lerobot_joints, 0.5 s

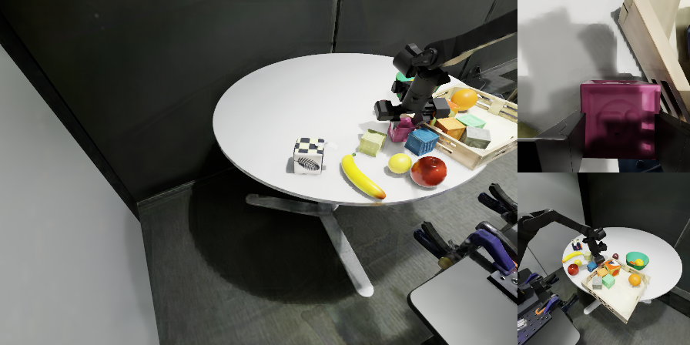R joints -8 132 94 -39 4 20, 471 -78 43, 21 -11 -97, -47 -88 0, 41. Camera 42 543 527, 68 -22 -70, -41 -91 -10
{"j1.pos": -7.8, "j2.pos": 131.8, "j3.pos": 93.7, "j4.pos": -39.3, "j5.pos": 4.5, "j6.pos": 19.8, "grip.pos": 48}

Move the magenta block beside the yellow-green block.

{"j1.pos": -7.2, "j2.pos": 131.3, "j3.pos": 100.8, "j4.pos": -45.8, "j5.pos": 0.9, "j6.pos": 2.9, "grip.pos": 0}
